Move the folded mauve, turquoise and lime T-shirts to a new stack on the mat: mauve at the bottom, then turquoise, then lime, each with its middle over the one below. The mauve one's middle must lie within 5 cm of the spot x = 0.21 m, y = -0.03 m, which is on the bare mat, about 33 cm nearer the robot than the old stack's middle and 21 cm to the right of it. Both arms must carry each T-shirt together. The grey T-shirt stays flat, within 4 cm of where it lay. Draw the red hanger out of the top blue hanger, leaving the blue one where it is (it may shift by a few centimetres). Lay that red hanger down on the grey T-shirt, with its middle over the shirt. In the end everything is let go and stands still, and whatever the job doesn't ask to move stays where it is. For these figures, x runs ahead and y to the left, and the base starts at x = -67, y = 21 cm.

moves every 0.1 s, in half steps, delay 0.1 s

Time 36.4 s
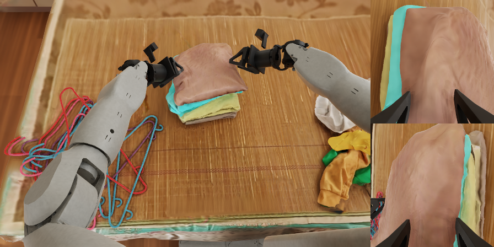C565 R551694401432565534571570509049e644641291 L500699394560564548570429509049e449632265 E500565

hold
hold
hold
R506502500500500500460 L498506500500500500460
R512504501500500500460 L496510500500500500460
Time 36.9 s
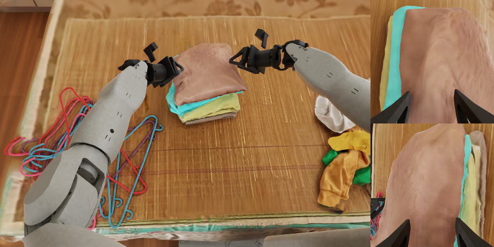C565 R551694401432565534571570509043e644641291 L500699394560564548570429509042e449632265 E500565

R508502501500500502465 L500508500500500500465
R506506500500500498485 L500504500500500500483
R506508498500500498491 L502502500500500500486
R508510499500500498491 L502502500500500500487
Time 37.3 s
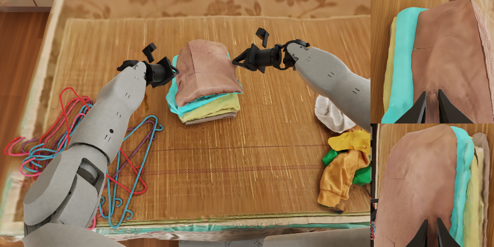C565 R550693401430563535569572509010e644641291 L499700394559564548570429509013e449632265 E500565

R508510499500500496491 L502504500500500500487
R508510499
R508508501
R506506500
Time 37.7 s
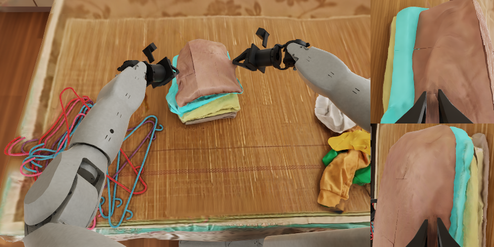C565 R551693401431563535569571509010e644641291 L499700394559564548570429509013e449632265 E500565

R504506500
R504506500
R504504500
R502504500
R502504500
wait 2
R502468500 L500468500
R500436500 L500436498
R505422488 L501422488
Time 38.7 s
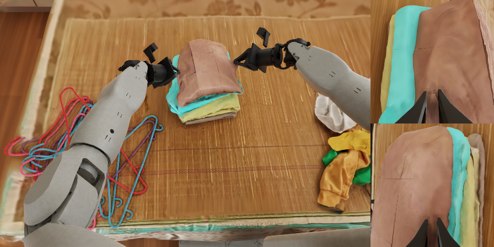C565 R552691401433565535572569508010e646640291 L500698393559565548570429510013e448632265 E500565

R504424476 L503420482
R515446449 L513446451
R525472421e575506455 L523468425e447478446
R539498392e591510432 L537492396498504500490e444480430
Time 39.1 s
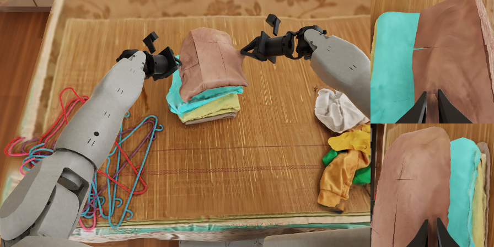C565 R555675397432564537571570510010e654640287 L502683389559564549569428509013e441628259 E500565

R546510375496500502492 L538500382
R549514367 L544504375
R549512367 L544504373
R549508367498502504492 L544500375500502502490
